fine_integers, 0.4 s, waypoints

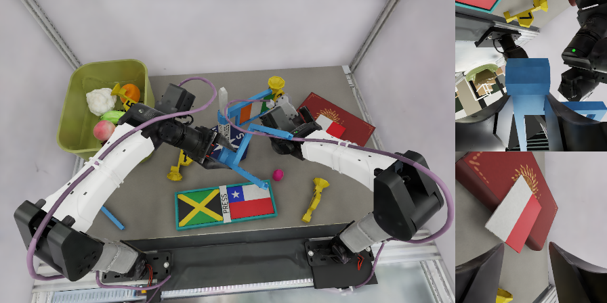R 359 -261 146, 66 -60 -46, -4 -64 77, 60. L 225 11 262, -7 -71 -70, 76 -50 43, 38. Camera -33 32 816, 45 -3 -89, -7 -100 -1
35853,-26148,14591,21292,3289,8213,5991,22543,1146,26176,21988,9722,-4960,3795

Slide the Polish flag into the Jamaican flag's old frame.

34141,-26124,11444,18312,5395,6499,5988,22543,1146,26196,21977,9731,-4960,0
